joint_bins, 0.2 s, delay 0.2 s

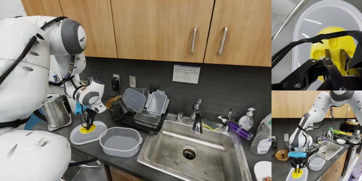R joints 16 35 9 -124 33 149 44, 436 272 67, -25 30 -92, 77 63 0, 24. Camera -57 -327 697, 81 36 -47, 38 -92 -6

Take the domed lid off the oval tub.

128 128 128 128 128 128 128 115
